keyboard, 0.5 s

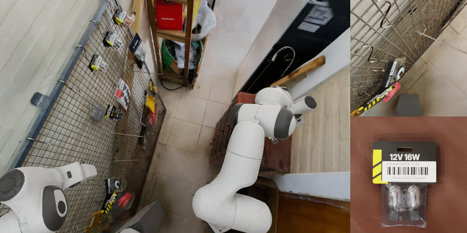R 633 1111 352, -4 100 1, 48 3 -88, 55. L -382 718 -20, 0 100 -2, 89 0 45, 78. Camera 1219, -2 95 32, 100 2 0

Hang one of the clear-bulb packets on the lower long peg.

-
